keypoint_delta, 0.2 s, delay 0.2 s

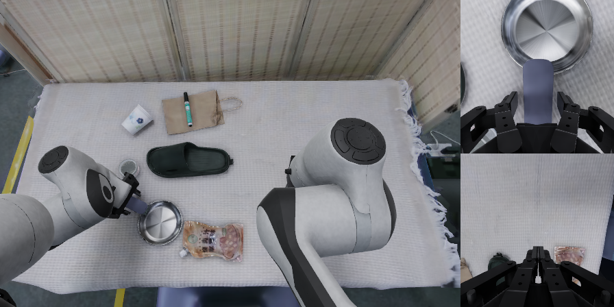R 143 650 157, -5 100 5, 0 5 -100, 1. L -304 866 170, 18 98 -8, -43 0 -90, 52. Camera 910, 0 93 36, 100 0 0

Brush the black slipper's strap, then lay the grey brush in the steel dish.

R500500500500501495500500504 L499502501523499547479500454
